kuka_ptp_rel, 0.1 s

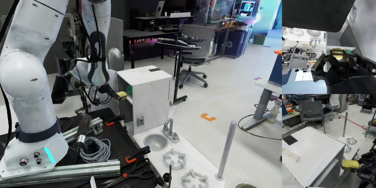R joints 9 29 34 -142 -130 138 148, 381 331 303, 65 14 -75, -21 98 0, 45. Camera 106 -598 836, 37 80 -47, 91 -42 0

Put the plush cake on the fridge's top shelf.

PTP_REL {A1 0.27, A2 2.24, A3 -0.46, A4 2.68, A5 -0.79, A6 -0.57, A7 -0.55}
GRIP(6.9)
